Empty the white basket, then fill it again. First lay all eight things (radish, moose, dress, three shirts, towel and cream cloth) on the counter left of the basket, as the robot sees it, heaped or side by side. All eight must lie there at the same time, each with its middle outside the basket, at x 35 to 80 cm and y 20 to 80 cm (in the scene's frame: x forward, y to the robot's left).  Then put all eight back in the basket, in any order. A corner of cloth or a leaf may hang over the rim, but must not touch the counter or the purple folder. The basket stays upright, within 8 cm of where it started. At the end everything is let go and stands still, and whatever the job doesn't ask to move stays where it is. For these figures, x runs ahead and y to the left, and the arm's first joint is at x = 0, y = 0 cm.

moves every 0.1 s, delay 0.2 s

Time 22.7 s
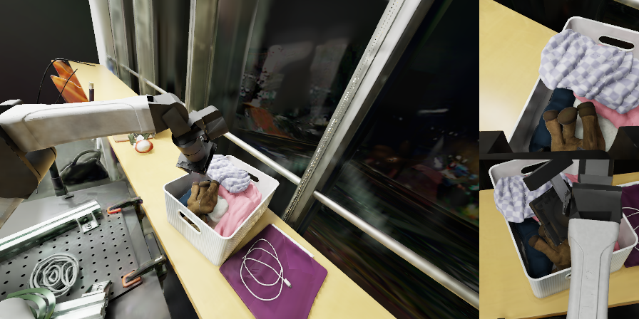C529 R488585361512573568598502480039

R516492488508498497500
R513492493508498496500
R511489496508498496500
R512488495508498496500
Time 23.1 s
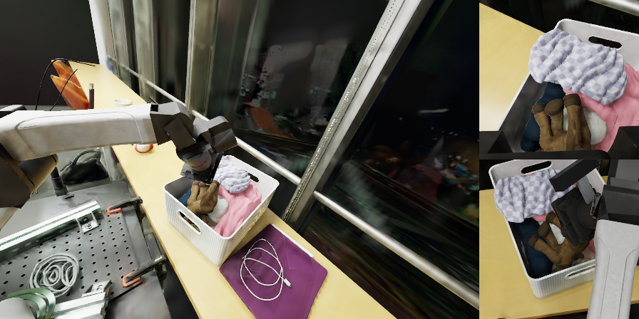C529 R494585354512568572598505480039

R513490492507499496500
R513491492507499496500
R512490494506499496500
R511490496506499496500
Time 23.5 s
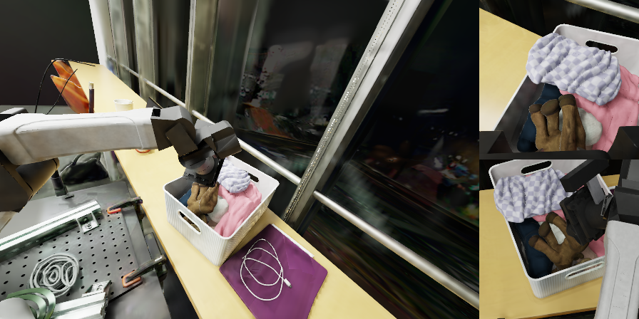C529 R496585352512565575598505481039

R511491496506499496500
R509490496505499496500
R508490497505499496500
R507490499504499496500
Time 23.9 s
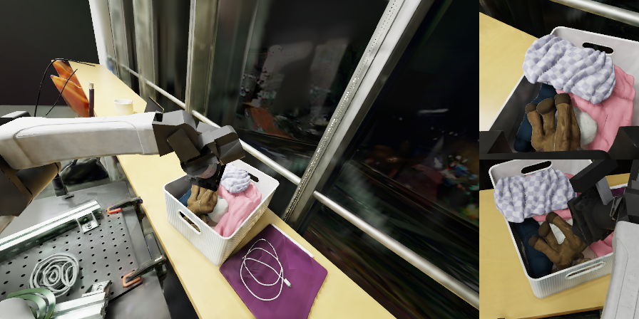C529 R498585350512562577598505481039

R505490501503499496500
R505491501503500496500
R505491500503500496500
R504491500503500496500
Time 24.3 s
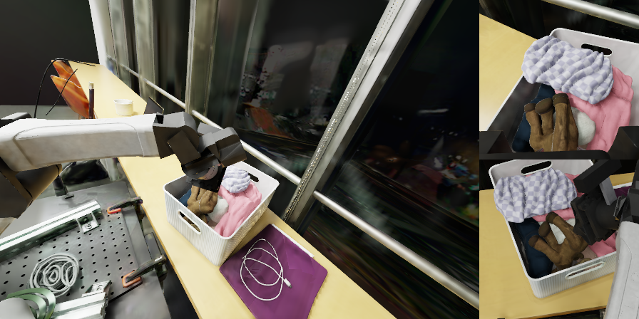C529 R499584350512561578598505481039

R502493499502500498500
R500494499
R498496499
R498496499
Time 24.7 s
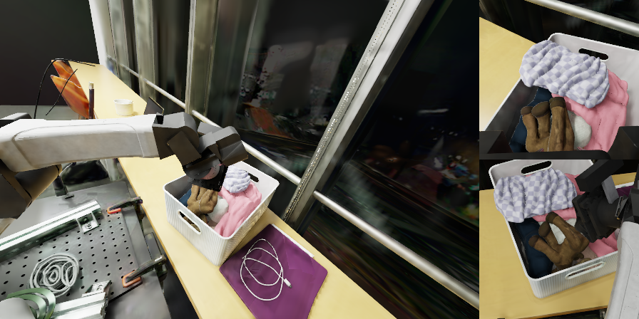C529 R500583350513559580598503481039

R498496499
R498496499
R499496499
R499496499
R499496499
R498497499
R498498499
R498499500
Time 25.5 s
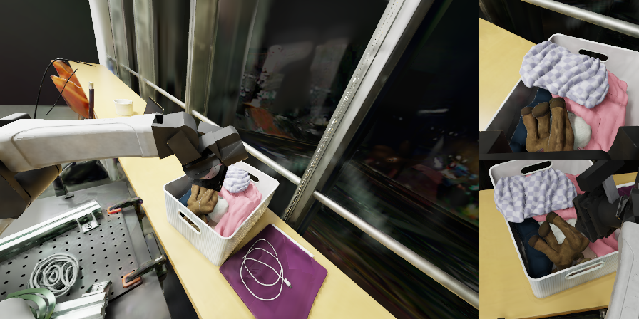C529 R500583350513559580598503482039

R498499500
R499499500
hold
hold
hold
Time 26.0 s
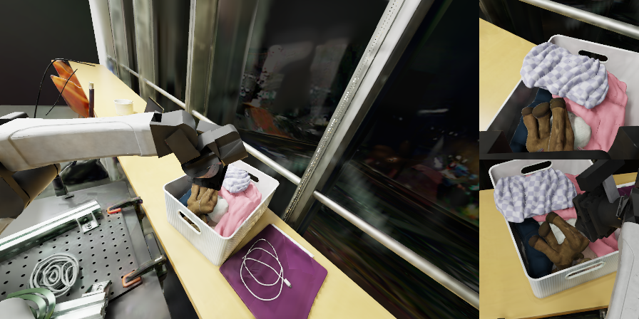C529 R500582350513559580598503482039

hold
R501511507496500500500
R502521514493501501500
R503532520490501501500
R504541524489501502500
R507546523489501503500
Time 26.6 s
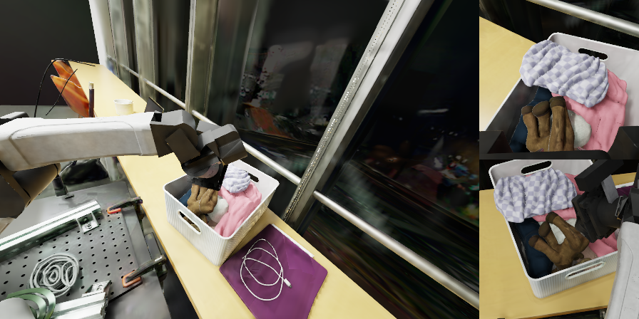C529 R500583351514560578598502481039

R510552517489503504500
R512554512489504505500
R512549511490504504500
R511547510491503503500
